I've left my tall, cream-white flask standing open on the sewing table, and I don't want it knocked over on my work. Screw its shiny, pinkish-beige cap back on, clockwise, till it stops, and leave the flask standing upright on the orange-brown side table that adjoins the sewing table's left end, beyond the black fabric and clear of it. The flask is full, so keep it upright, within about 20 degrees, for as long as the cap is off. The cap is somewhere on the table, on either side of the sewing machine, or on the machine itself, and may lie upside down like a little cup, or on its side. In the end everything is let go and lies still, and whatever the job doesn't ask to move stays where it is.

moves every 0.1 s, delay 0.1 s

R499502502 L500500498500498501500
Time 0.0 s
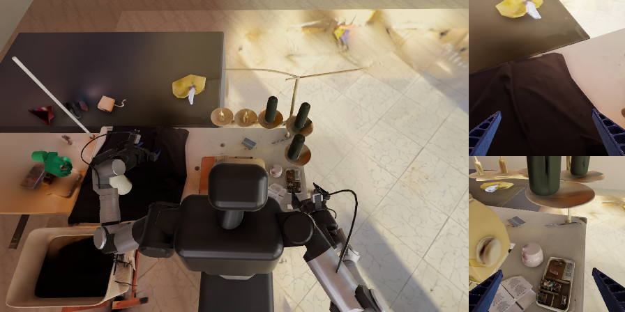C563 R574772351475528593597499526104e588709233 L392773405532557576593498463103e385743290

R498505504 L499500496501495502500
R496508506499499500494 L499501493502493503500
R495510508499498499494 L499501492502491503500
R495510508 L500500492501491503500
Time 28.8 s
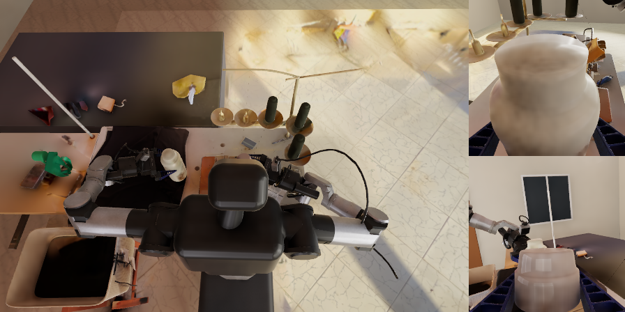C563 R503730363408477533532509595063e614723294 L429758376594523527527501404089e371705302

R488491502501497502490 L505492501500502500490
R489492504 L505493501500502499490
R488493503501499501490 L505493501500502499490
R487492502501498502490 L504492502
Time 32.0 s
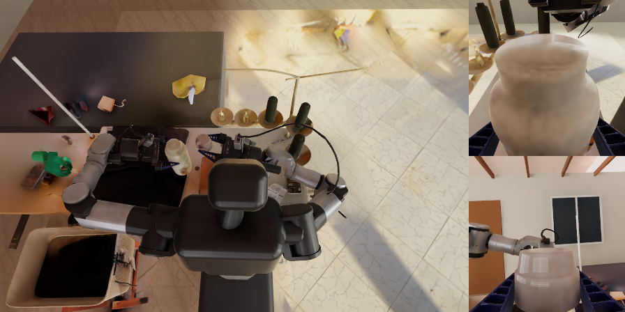C563 R463707371408462510510503599063e589736332 L439738375597524506506500400089e372699309

R486495502501498501490 L502495502e501495503
R487496502 L503495503500500499490
R487498503 L502495503
R485498502501499500490 L501496503
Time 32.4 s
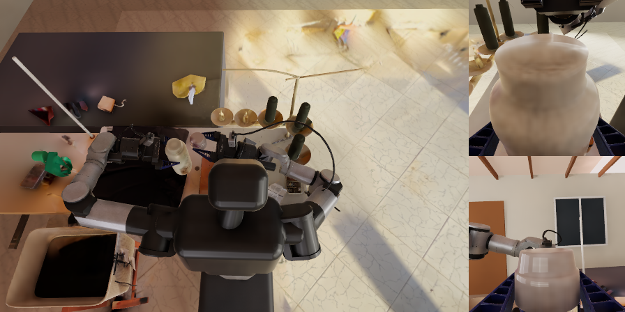C563 R458705372408461508508502600063e584735337 L439737375597524505505500400089e372698309

R485498502501498501490 L501496503
R485497503 L501496503
R485497503500498500490 L501495503
R485497502 L502495503
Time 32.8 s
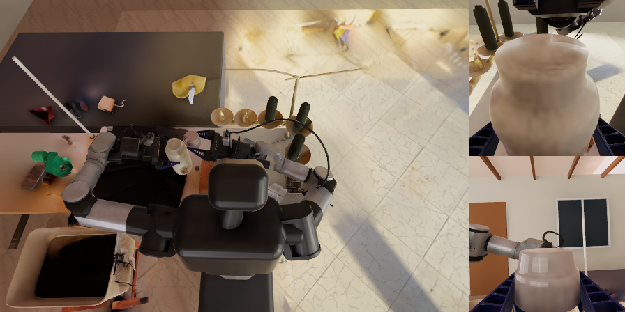C563 R452704373408460506506502600063e579736340 L439737375597524504504500400089e372698309

R485497502501498501490 L502495503500500499490
R486498502 L501496503
R486500503 L501497504
R486500502501499500490 L501498503
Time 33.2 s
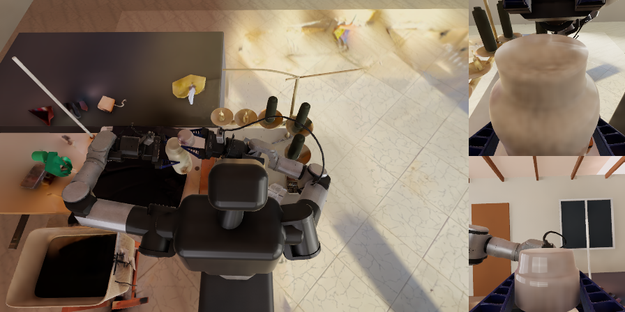C563 R446703374409459503503501600063e573735343 L440735375597524504503501400089e372698310

R486501502501498500490 L501498503
R488501502 L501498502
R489502502
R490502501500499500490
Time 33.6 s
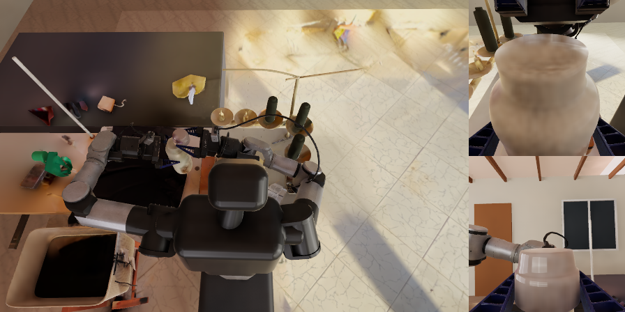C563 R442703374409459501501500600063e569735345 L440735375597524504504500400089e372699310

R490502501
R491502502
R492502501500499500490
R493503501
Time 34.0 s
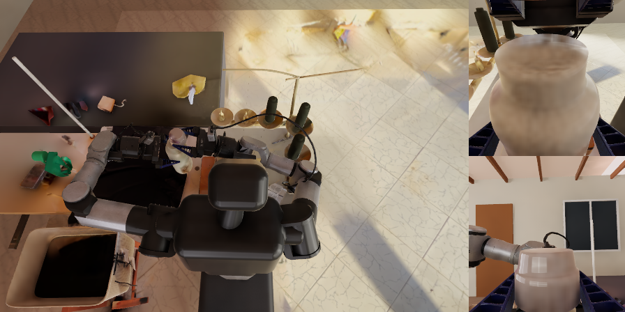C563 R438703375409458500500500600063e565735346 L440735376597523504504500400089e372698310

R493503501
R494502501 Le501495501
R496502501 Le501495501
R496503501
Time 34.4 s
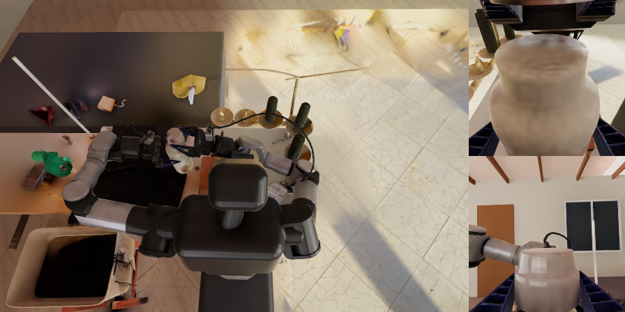C563 R437703375409458499499500600063e563735347 L440735376597523504504500400089e372698310

R494503501500499499490
R494503501
R494503501
R494503501
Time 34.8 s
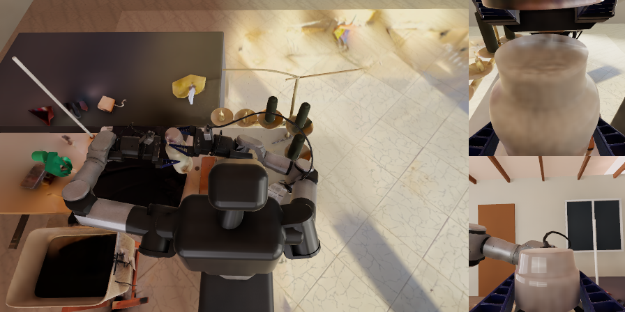C563 R435703375409458499498500600063e562735348 L440735376597523504504500400089e372698310

R494503501
R494502501500499500490
R494502500
R495502501
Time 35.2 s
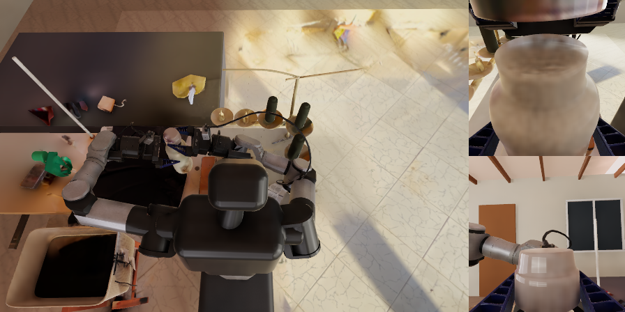C563 R433703376409458498498500600063e560735348 L440735376597523504504500400089e372697310

R497501500
R498500499
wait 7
R500503500
R500506501
